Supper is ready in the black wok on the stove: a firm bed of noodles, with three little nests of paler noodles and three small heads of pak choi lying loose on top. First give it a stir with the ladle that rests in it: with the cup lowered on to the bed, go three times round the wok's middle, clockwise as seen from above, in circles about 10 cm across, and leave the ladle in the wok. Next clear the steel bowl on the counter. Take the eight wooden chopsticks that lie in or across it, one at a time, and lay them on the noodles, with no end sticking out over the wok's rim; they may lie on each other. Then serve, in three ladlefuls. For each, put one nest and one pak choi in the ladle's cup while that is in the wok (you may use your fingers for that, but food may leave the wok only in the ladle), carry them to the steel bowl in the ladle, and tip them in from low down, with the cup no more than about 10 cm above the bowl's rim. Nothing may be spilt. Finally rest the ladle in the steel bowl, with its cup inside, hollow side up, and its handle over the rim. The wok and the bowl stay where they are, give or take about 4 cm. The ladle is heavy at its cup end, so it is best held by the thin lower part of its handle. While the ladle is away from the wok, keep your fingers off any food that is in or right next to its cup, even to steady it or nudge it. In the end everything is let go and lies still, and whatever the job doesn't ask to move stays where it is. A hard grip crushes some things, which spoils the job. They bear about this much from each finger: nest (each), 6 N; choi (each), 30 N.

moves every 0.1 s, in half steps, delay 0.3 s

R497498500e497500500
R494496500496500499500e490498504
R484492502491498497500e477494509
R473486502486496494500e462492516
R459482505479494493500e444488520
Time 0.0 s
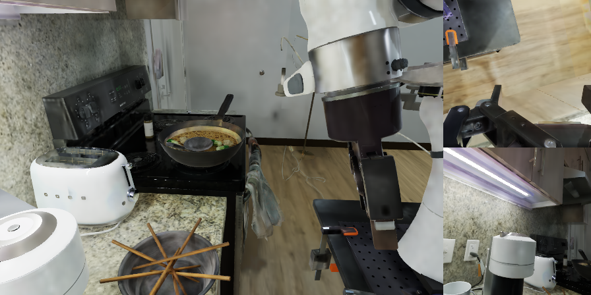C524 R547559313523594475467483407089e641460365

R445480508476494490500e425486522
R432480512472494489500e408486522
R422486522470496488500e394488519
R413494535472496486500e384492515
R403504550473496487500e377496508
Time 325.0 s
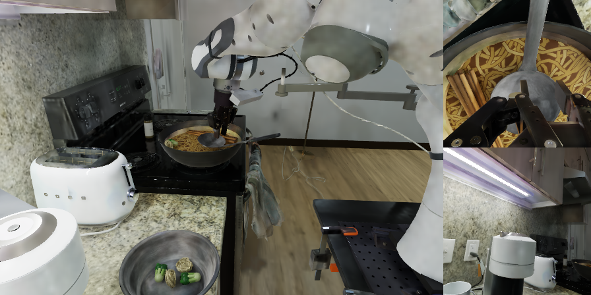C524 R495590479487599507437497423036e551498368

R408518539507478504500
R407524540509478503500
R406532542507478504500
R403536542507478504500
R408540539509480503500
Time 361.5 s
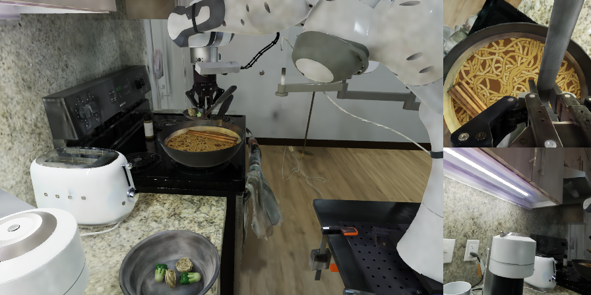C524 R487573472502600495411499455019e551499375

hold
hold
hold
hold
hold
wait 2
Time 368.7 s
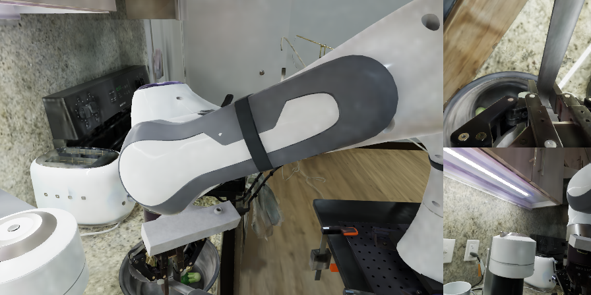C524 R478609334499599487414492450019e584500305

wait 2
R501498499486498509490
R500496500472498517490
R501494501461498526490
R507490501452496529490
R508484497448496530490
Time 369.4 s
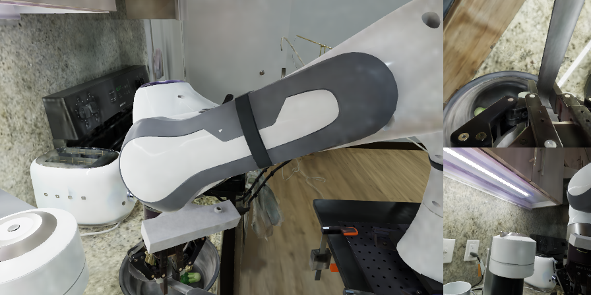C524 R477609334495598483414487451019e584498306

R508480494444494532490
R507478493445494533490
R507474490444494534490
R508472489444494534490
R510470490444494534490
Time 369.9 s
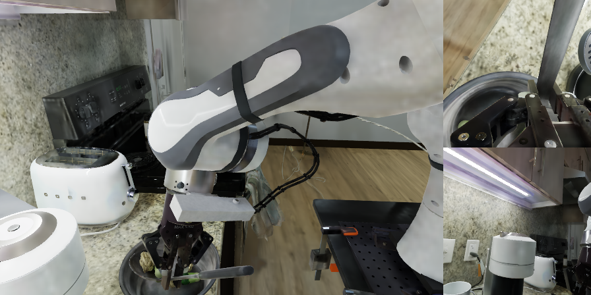C524 R477609337478588458419460458019e581493313

R508468494444494534490
R508466497445494536490
R504468496458496529490
R503468497461498529490
R503466494459498530490
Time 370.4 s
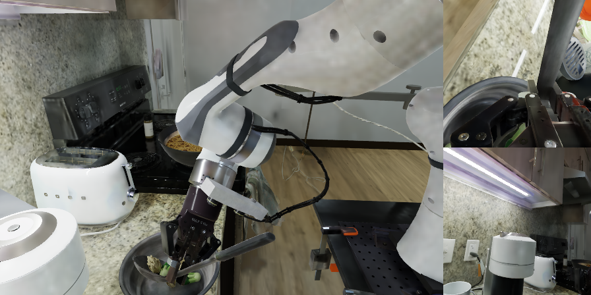C524 R479609338465566434428436473019e575488324

R503468489465498527490
R504470499463498529490
R504472501462498530490
R501476501469498523490
R500486503480500517490
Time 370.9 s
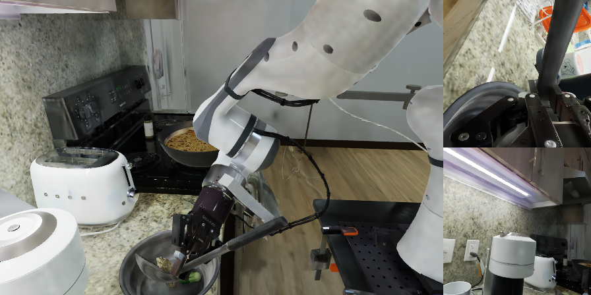C524 R480607339458548423437423487019e568488332

R499490499490500510490
R497490492493498507490
R498492487494498506490
R497492489494498506490
R497494494497498506490
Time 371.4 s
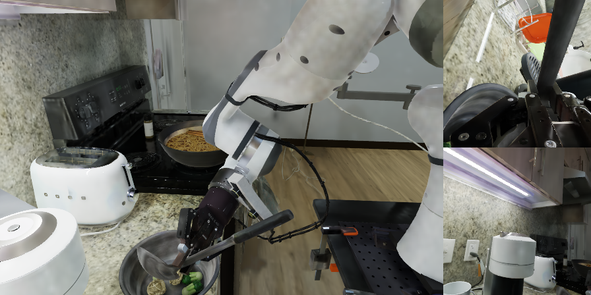C524 R481605341454534418444417498019e563490338

R499494499
R497496503
R497496503
R499498501
hold
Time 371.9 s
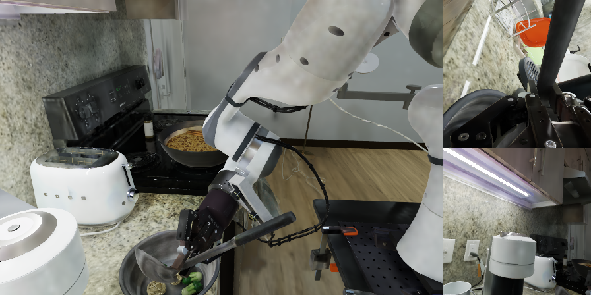C524 R481604339454531417446416498019e563490338

hold
hold
hold
hold
hold
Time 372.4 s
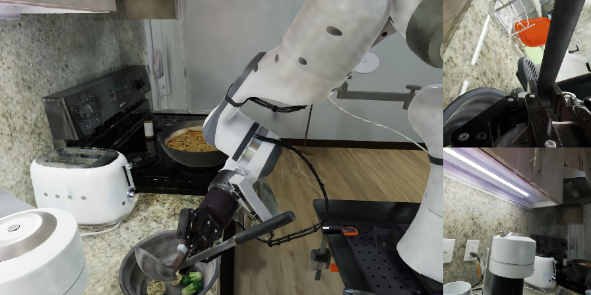C524 R481604339454531417447415498019e563490338

R501502504513500490490
R503506508527500481490
R506506511539500471490
R506500508546500467490
R507496507548500466490
R509498508549500467490
R509502514549502467490
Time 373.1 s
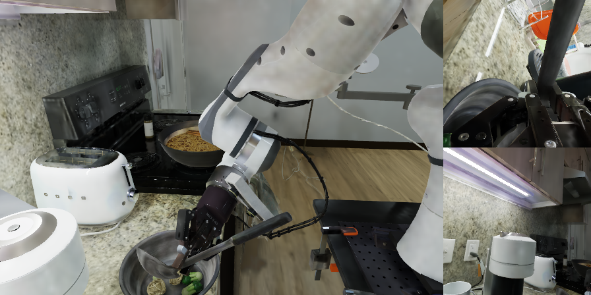C524 R481606342458547423439422486019e567487335

R507504518549502467490
R506504520549504467490
R503506520551504468490
R496512518552506470490
R492522517553508468490
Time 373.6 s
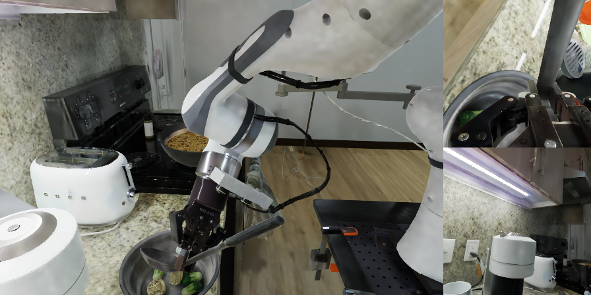C524 R482607343470572438427441467019e576483328

R485534513556512468490
R480542511558514470490
R476548510559516471490
R473550510561516473490
R473552510555514478490
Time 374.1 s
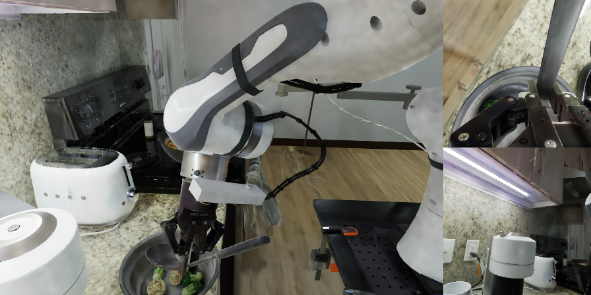C524 R484610343487592462415470456019e581488318

R473550510547512484490
R477544511537508488490
R480530514527506493490
R485520513518504496490
R487514510513502498490
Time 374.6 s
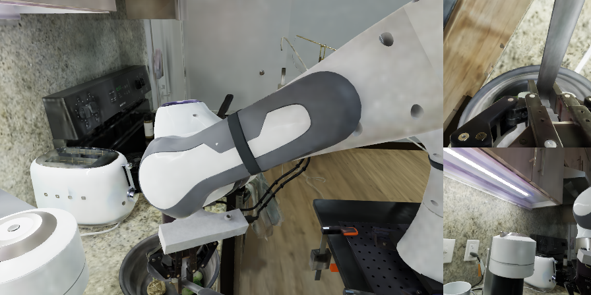C524 R482618341499599486410493458019e581499308

R489512509510502499490
R489514506508502500490
R487516504508502500490
R487512504508502500490
R487514504507502501490
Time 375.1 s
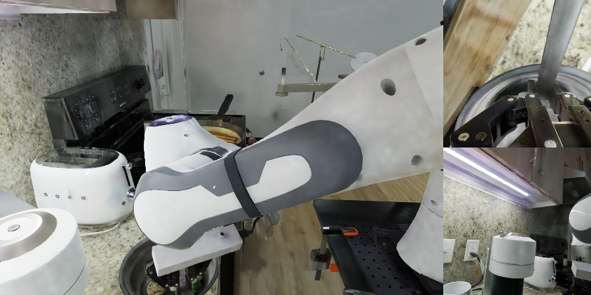C524 R481623343501600493409498458019e580505305

R489514506506502500490
R489514506506502500490
R489512506506502500490
R490512507506502500490
R492512506506502500490
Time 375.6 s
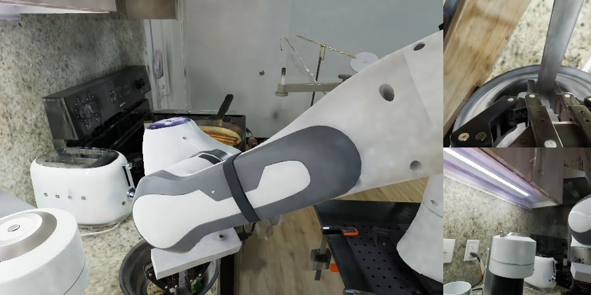C524 R481624342501600493409498458019e579506304

R492512506507502501490
R493510507507502501490
R494508506506502500490
R494504506
R497500503
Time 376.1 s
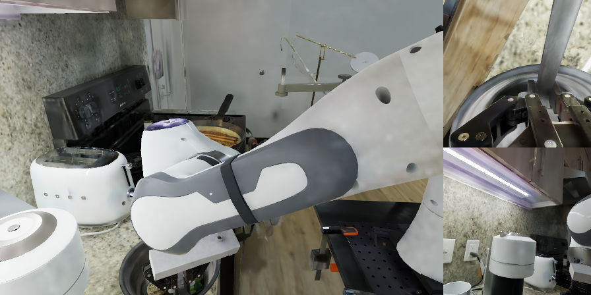C524 R480625343501600494409499459019e579507304

hold
R500496503
R501496501
R501496501
R503496500
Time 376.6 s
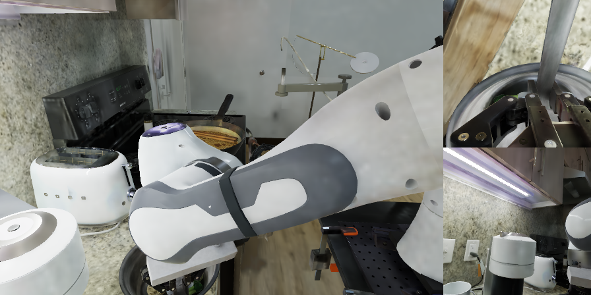C524 R480626343501600496409500460019e578509304

R501496499
R501496499
R501496499500498500514
R501496499500498500513
R501496499500498500513
R503496497500498500506
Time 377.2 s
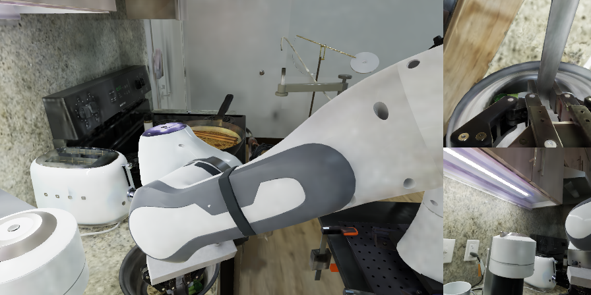C524 R480626343501600496408500460019e578509304

R503496497
R501496496
R501496496
R501496496
R501496496
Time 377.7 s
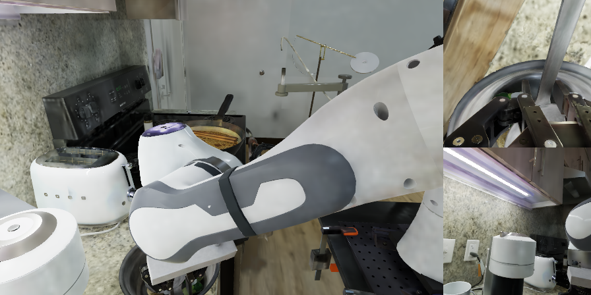C524 R480626344501600497409500459032e579509304

R501496496
R501496496
R501448496
R501400499
R503360494
R511340489494504497500
R518338487491506497500
R521340487493506496500
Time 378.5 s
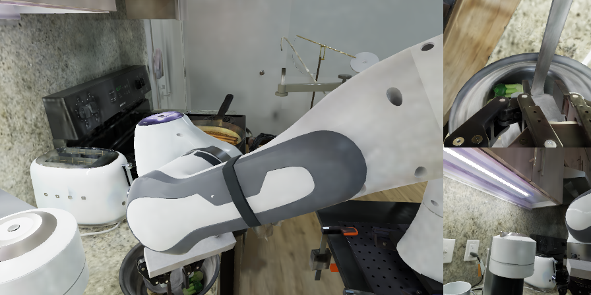C524 R477615344500600499410500457032e581505304

R521344487493506496500
R520346486493506496500
R514392483494506494500
R508434480496504496500
R505474480496504496500
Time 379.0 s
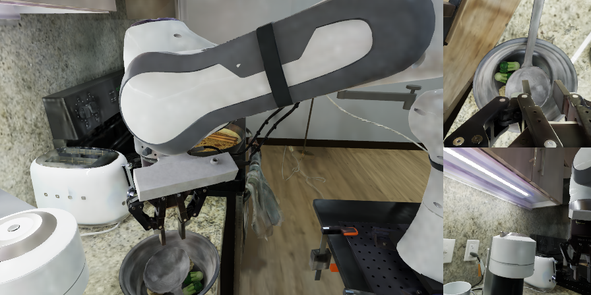C524 R479584345499600498410499457032e589493308

R504492482
R503498483
R503498483
R503498483
R503498483
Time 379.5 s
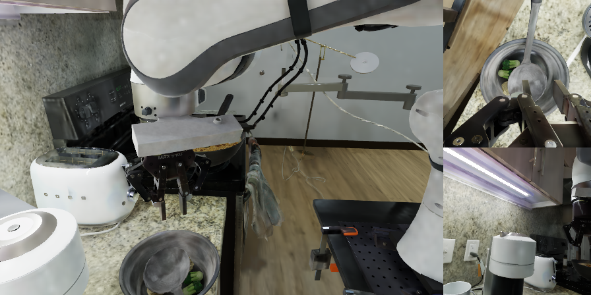C524 R479576345500600496409498458032e592488310

R500496486
R499496490
R497498494
hold
hold
R499504504
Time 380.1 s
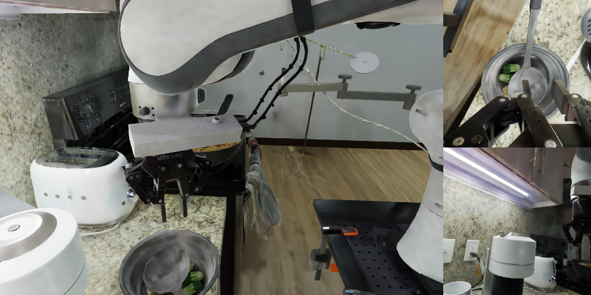C524 R480575342501600495409499459032e592488310

R499504504
R499504504
R499502504
R499502504
R499502504
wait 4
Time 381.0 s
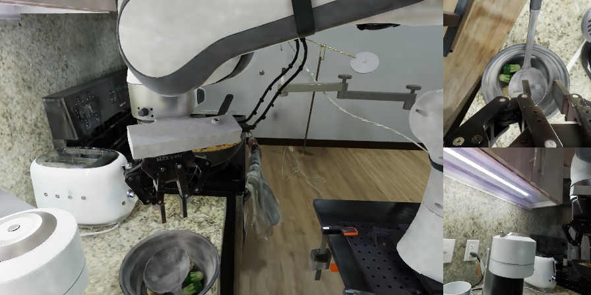C524 R480576342501600495409499459032e592488310

hold
hold
hold
hold
hold
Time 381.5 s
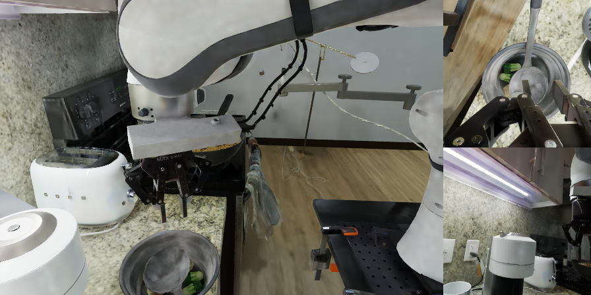C524 R480576343501600496409500460032e592488310

hold
hold
hold
hold
hold
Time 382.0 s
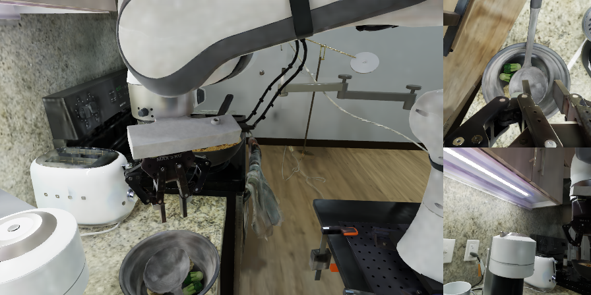C524 R480576343501600496409499460032e592488310

hold
hold
hold
hold
hold
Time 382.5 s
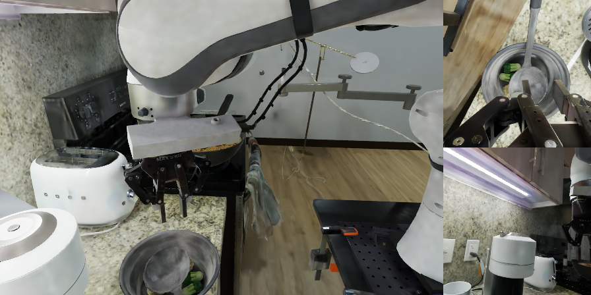C524 R480576343501600496409499460032e592488310

done
